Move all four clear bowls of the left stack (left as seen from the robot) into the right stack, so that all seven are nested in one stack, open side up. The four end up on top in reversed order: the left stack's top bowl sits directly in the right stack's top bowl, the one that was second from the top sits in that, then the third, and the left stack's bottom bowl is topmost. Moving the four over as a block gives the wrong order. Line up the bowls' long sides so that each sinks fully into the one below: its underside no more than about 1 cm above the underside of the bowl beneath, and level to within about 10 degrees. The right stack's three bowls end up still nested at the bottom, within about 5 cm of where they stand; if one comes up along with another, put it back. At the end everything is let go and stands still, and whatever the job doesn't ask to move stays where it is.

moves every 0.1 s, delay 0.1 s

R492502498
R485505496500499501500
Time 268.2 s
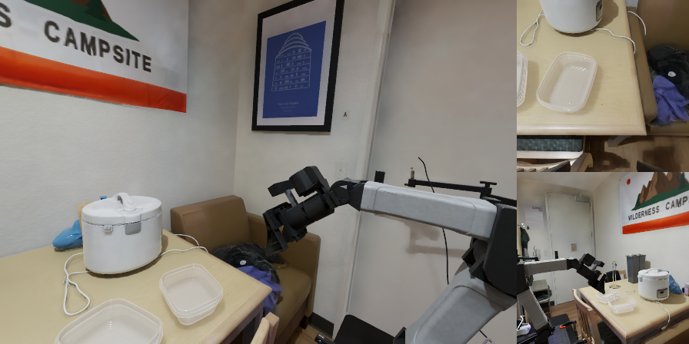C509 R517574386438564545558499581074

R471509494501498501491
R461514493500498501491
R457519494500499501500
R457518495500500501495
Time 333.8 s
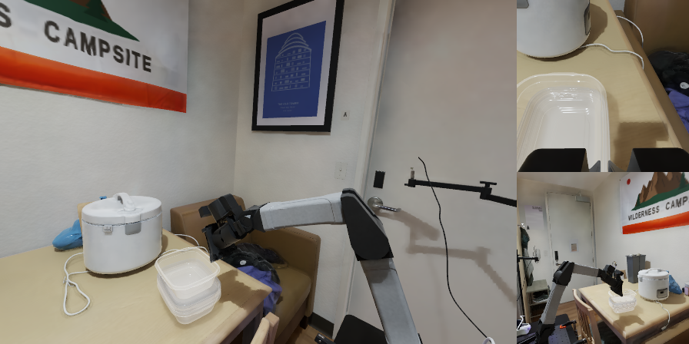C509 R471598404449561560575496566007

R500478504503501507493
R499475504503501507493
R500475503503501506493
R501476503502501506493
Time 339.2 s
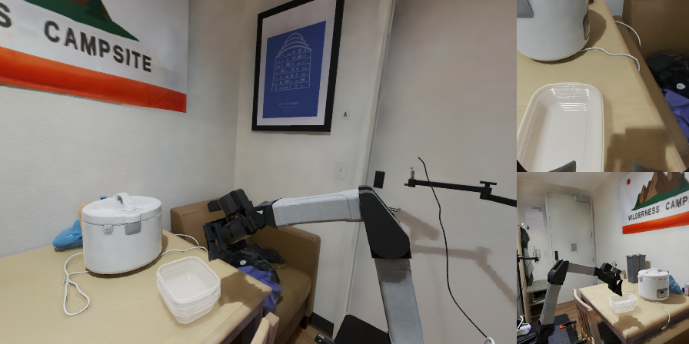C509 R476592400447561559574498567061

R515484483497502499513
R515482485498502500513
R513482485498502501507
R512482484
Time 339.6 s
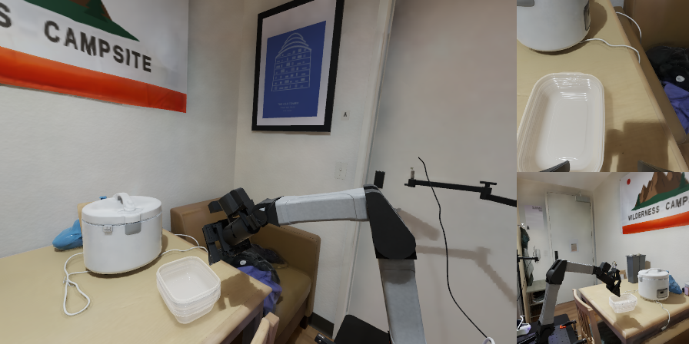C509 R479592398449563558574498567075

R512483485
R512484486499502501500
R510485489
R508485491
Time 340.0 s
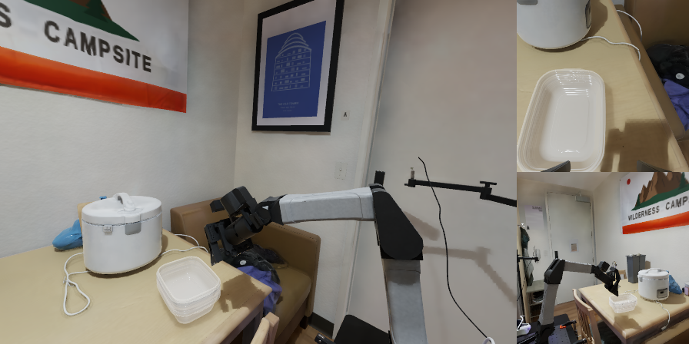C509 R480590396449564557574498568074

R507486492
R507485493
R506485493
R506485493
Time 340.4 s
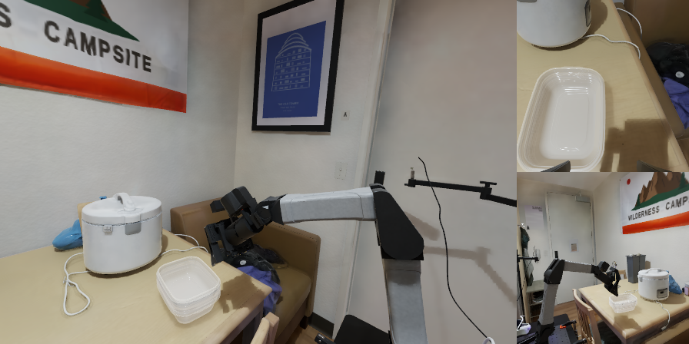C509 R481591395449565557574498567074

R505486494
R504490497
R502497500
R501502501
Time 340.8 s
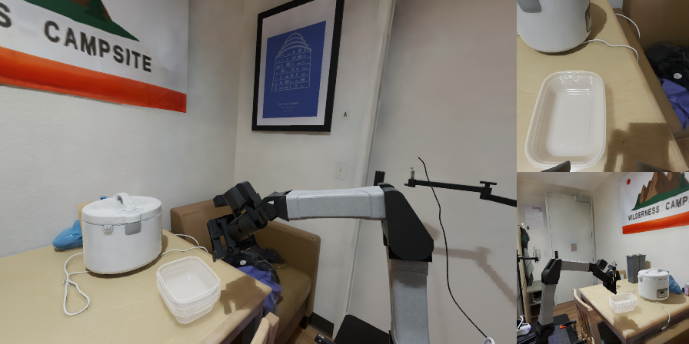C509 R482586393449563558575500566074

R500503501
R499503501
R498502501
R498502501
R498502501
R498502501
R498502501
R499502501
R498502501
R499502501
R499501501
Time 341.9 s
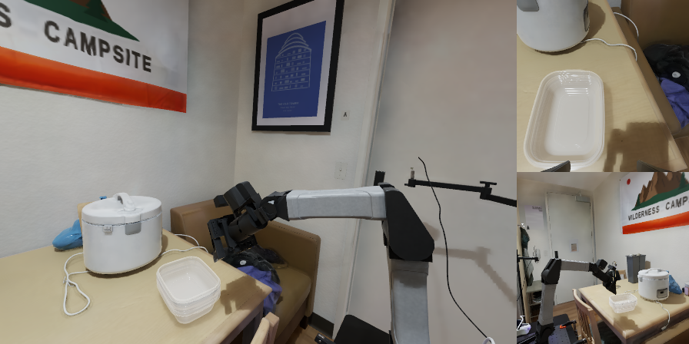C509 R483587393449564558575499566074

hold
hold
hold
hold
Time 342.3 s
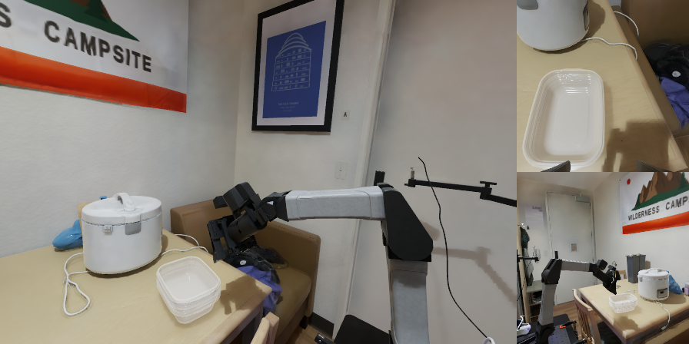C509 R483587393450564558575499566074

hold
hold
hold
hold
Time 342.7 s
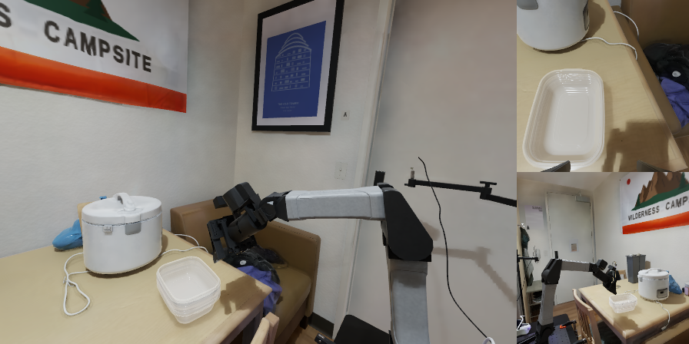C509 R483587393450564558575499566074

done
